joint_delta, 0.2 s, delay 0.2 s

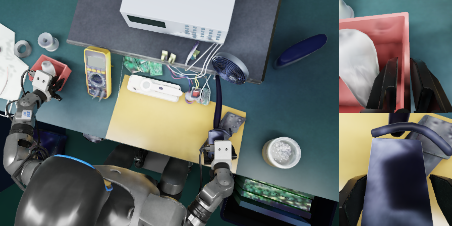R joints 19 -9 -25 -25 -7 35 49, 169 -248 43, 65 18 -74, 26 -97 -2, 68. L joints -2 63 -2 31 -39 5 -28, 263 370 46, 74 -9 -67, -24 -96 -12, 13. Camera 183 -153 876, 6 11 -99, 24 -97 -9

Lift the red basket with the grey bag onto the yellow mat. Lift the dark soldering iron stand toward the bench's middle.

R505505503503497485498449 L488499492510508498490487
